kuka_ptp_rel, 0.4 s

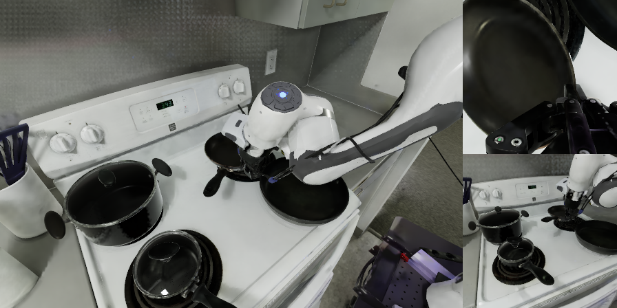R joints 12 9 7 -122 -37 146 -18, 620 159 107, 41 -20 -89, -79 41 -46, 4. Camera 287 548 589, 54 -54 -64, -71 -71 0

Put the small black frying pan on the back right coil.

PTP_REL {A1 -0.01, A2 3.39, A3 -1.99, A4 3.45, A5 -1.26, A6 -3.33, A7 7.51}
GRIP(0.0)
